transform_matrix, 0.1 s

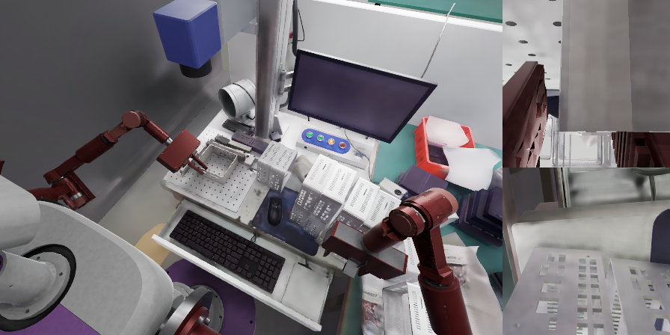R 321 -418 126, -1 2 -100, 7 100 2, 92. L 454 155 50, -1 -81 -59, 100 -1 0, 20. Camera 75 -249 789, 52 25 -81, 44 -90 0
right matrix: -0.998 0.070 -0.010 0.321 0.069 0.997 0.023 -0.418 0.012 0.022 -1.000 0.126; gripper: 0.092
left matrix: 0.001 1.000 -0.010 0.454 0.589 -0.009 -0.808 0.155 -0.808 -0.005 -0.589 0.050; gripper: 0.020

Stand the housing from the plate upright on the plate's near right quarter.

left matrix: 0.001 1.000 -0.010 0.453 0.589 -0.009 -0.808 0.157 -0.808 -0.005 -0.589 0.050
